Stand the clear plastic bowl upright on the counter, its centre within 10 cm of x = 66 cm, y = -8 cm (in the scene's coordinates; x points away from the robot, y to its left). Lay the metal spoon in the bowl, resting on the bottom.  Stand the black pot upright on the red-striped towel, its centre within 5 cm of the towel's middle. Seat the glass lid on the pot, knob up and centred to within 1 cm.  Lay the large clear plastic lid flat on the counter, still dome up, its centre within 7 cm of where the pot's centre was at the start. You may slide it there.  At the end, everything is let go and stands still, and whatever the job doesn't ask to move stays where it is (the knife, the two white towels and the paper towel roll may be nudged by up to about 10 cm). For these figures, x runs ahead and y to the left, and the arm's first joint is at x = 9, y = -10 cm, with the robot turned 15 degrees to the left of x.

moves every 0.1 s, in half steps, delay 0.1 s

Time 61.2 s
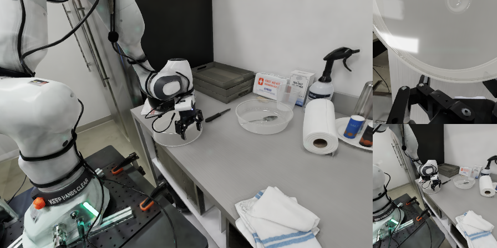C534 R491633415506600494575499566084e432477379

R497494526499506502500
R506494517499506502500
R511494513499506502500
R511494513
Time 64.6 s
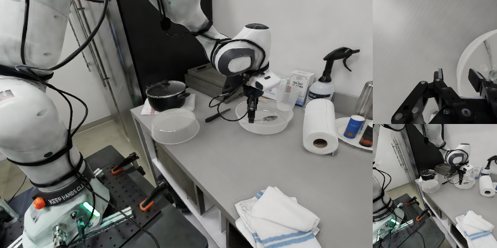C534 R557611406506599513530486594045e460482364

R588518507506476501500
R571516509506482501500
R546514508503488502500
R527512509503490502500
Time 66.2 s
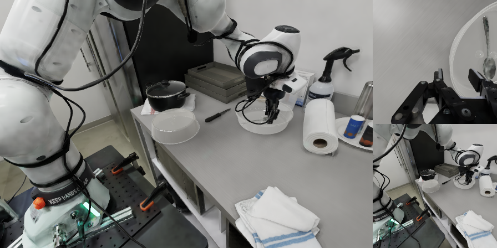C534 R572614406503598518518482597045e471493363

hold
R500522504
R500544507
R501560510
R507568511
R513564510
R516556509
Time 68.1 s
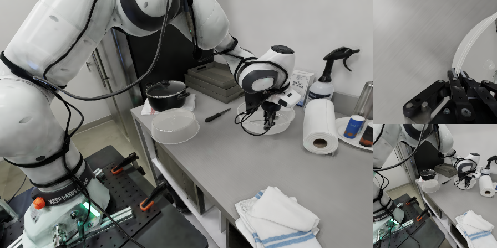C534 R573628409503598518517482597003e475502365

R499506495
R500504496
R499504495
R499504495
R499482495
R498460496
R488436489
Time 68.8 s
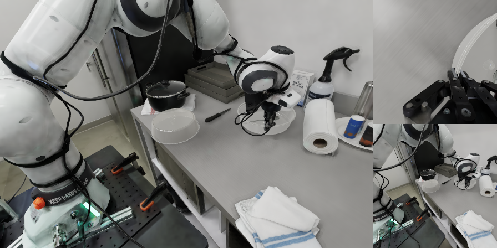C534 R573628409504598518517482597003e475501365

R481414482
R456410468
R435412457
R418430450
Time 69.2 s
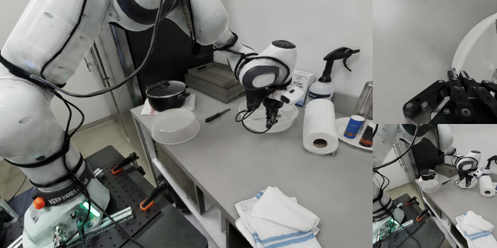C534 R572621405505598517518482597003e473496364

R411446446
R417458452
R425462461
R446464478
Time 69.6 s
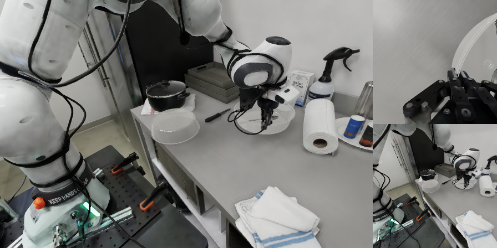C534 R564619398504599516519483597003e469488361

R461462491
R474462501
R481464505
R483466506
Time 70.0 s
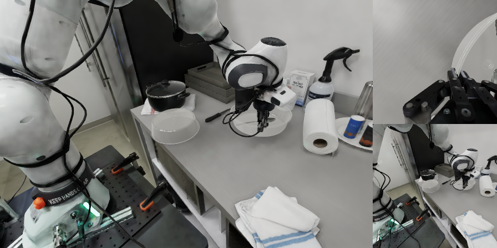C534 R561619396504599516519484597003e467485360

R485466505
R488470505
R489476503
R491488499
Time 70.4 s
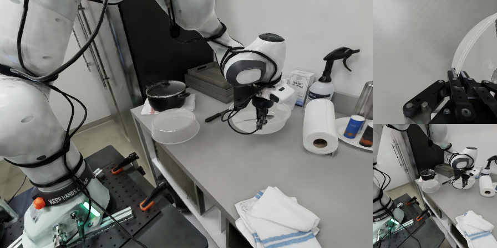C534 R560615397505598517517483597003e465483359

R494498499
R497504498
R500506500
R502504504
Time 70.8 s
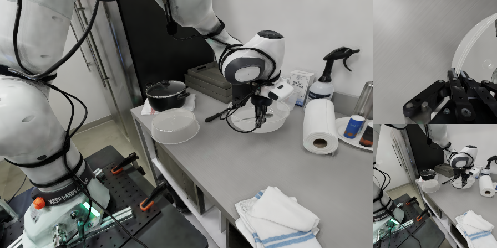C534 R558614396504598517517483597003e464482359

R504504505
R505502503
R507502504
R507502504
R507502504
R507502504
R505504503
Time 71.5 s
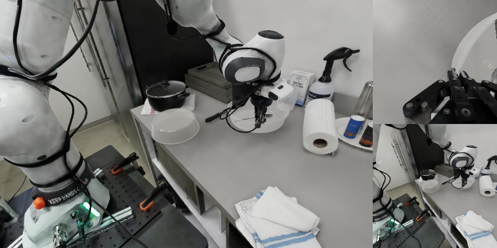C534 R558614397504598517517482597003e464482359

R504504500
R504506500
R503504499
hold
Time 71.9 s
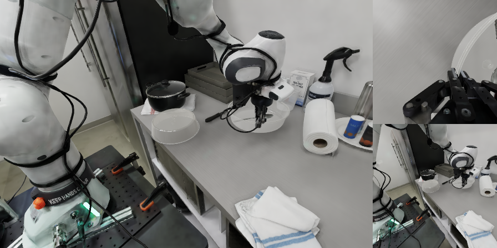C534 R559615397504598517517483597003e464482359

hold
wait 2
R480498483
R459498467
R426498436
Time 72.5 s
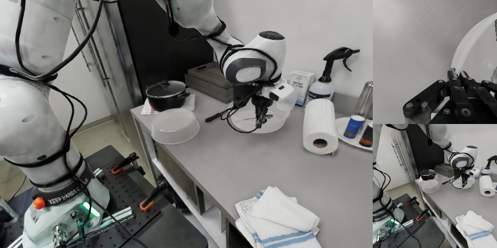C534 R558615396503599517518483597003e464481358

R396494412
R373486396
R359480388
R361486396
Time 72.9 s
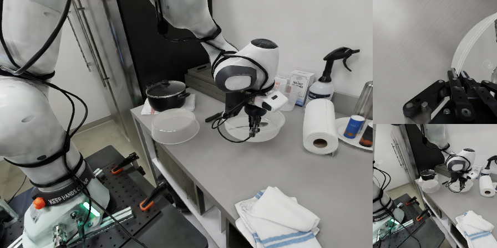C534 R546618383502599516518484597003e460476355

R370494406
R393516429
R417534447
R445544468
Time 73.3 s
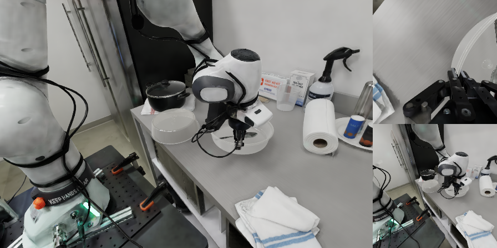C534 R531621372502599517519483597003e456471349

R467546481
R484540488
R493534492
R497522494499498497538
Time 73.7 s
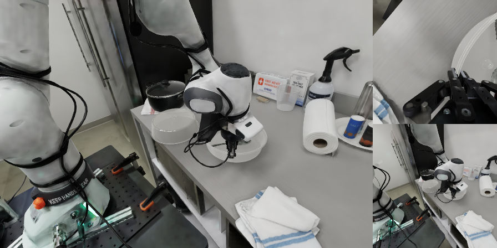C534 R527627370502598518518482597003e458472348

R499514495499498497538
R500510496499498497534
R501506498499498497526
R501504498498500496517
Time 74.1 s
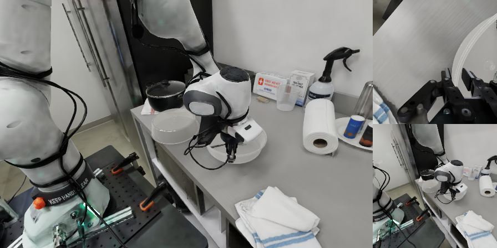C534 R527628370502598518518482597032e459473348

R501504498498500496509
R500504496
R499504495
R496502495
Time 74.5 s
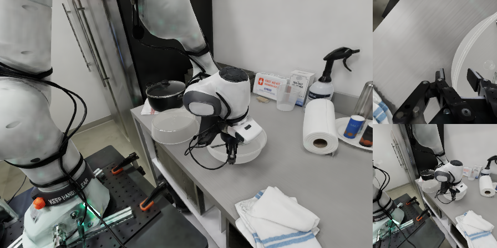C534 R527629370503598517518482597041e460473348

R496500495
R495498497
R497498498
R497498498
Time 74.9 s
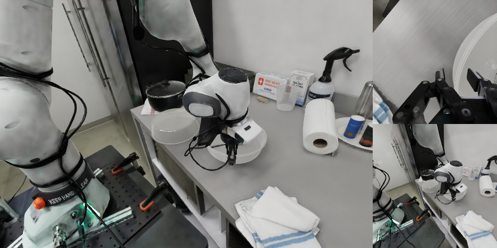C534 R527629369504598517518483597041e460473348

R497496501
R497496501
R497496501
R497496501
R498496499
R500496500
R500496500
R500496500
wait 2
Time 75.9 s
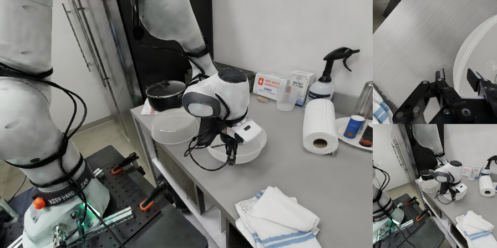C534 R527629369504598517517483597041e460473348

R498478496
R497458494
R496422484
R490392481
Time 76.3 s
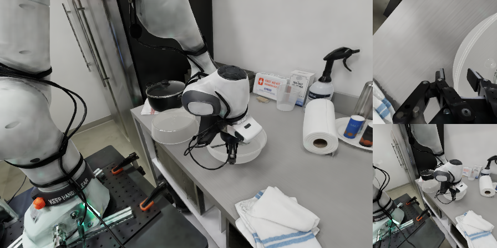C534 R528625368505599516517483597041e456470346

R481364473
R474346469
R470350464504500505500
R466358464504502505500
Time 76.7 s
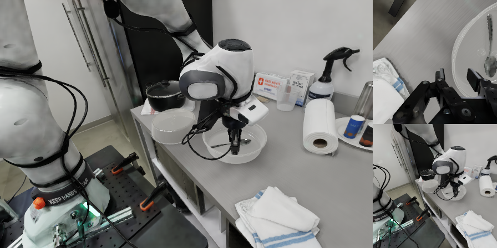C534 R528606363505599515516484597041e444462338

R466378467504502505500
R470396471504502505500
R475418479
R482434480
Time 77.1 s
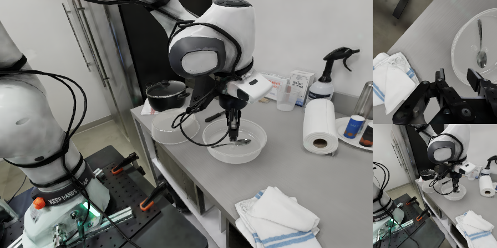C534 R525589358505598517517483597041e431455327

R487458486
R493478489
R495492493
R499498495
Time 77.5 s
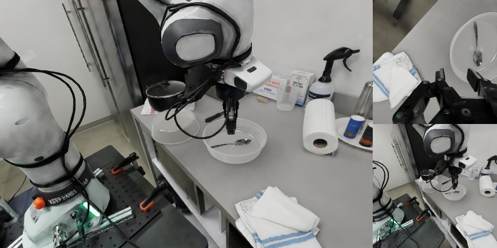C534 R524584357505598518517482597041e425454323

R500500496
R500498496
R503498495
R506496497
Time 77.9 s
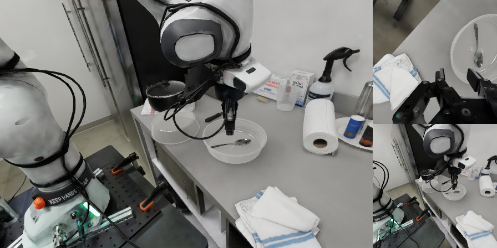C534 R523584356504598517517482597041e425454323

R507496500
R506496501
R505498503
hold
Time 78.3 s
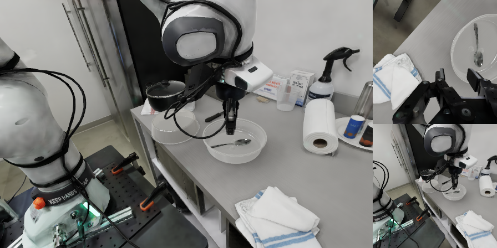C534 R523583356503598517518482597041e425454323

hold
hold
R500504500
R500504500
R500504500
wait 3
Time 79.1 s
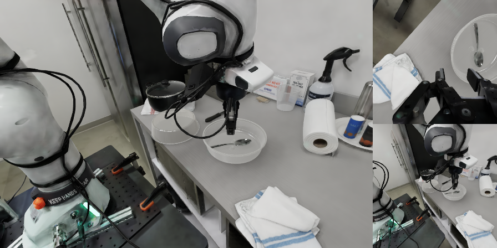C534 R523584356503598517518482597041e425454323

hold
hold
hold
hold
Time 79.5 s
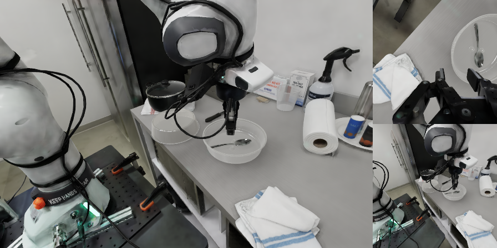C534 R523584356503598517518483597041e425454323

hold
hold
hold
hold
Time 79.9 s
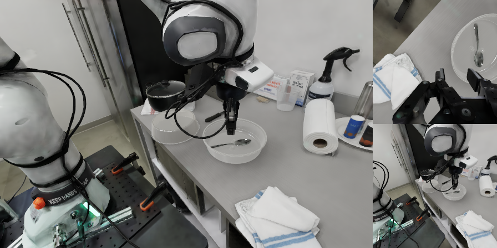C534 R523584356503598517518483597041e425454323

hold
hold
hold
hold
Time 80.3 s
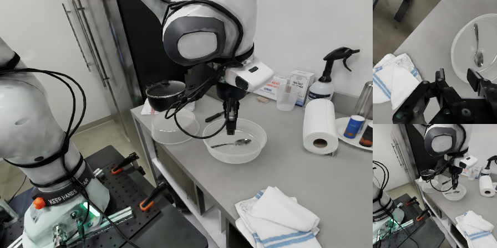C534 R523584356503598517518483597041e425454323

done
